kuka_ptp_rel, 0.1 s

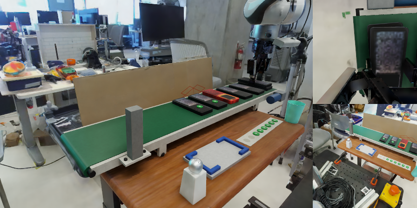R joints -28 65 -7 -52 7 116 -35, 677 -406 78, 0 1 -100, -1 100 1, 53. Camera 251 422 295, 75 -55 -37, -59 -81 2

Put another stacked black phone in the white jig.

PTP_REL {A1 0.21, A2 -1.77, A3 0.05, A4 -1.28, A5 -0.17, A6 -0.53, A7 -0.73}
GRIP(35.0)
